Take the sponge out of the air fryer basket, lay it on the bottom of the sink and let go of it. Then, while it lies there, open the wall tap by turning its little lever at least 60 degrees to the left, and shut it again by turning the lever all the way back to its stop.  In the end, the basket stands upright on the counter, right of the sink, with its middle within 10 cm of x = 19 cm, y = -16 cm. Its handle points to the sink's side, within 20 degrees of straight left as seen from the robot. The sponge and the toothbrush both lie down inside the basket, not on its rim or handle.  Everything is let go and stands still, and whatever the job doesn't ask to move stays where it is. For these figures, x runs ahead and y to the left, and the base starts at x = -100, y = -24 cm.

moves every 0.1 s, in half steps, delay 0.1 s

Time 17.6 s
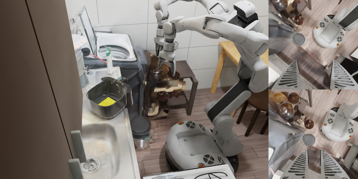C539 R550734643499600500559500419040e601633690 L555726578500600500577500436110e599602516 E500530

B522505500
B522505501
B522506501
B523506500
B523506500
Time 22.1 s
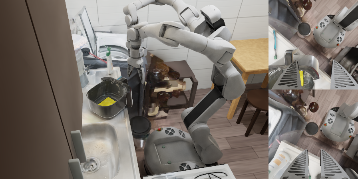C539 R496734623499600500559500419040e547633670 L501726557500600500577500436110e546602496 E500530

B522505500
B522505501
B522505500
B522506500
B522506501
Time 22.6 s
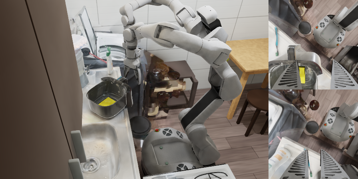C539 R490734621499600500559500419040e541633668 L495726555500600500577500436110e540602494 E500530

B522506501
B523506500
B523506500
B523506501
B523506501
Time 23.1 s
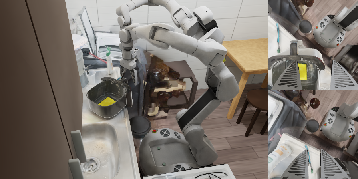C539 R484734618499600500559500419040e535633665 L489726553500600500577500436110e534602491 E500530

B522506500
B522506500
B522505500
B522505501
B522505501
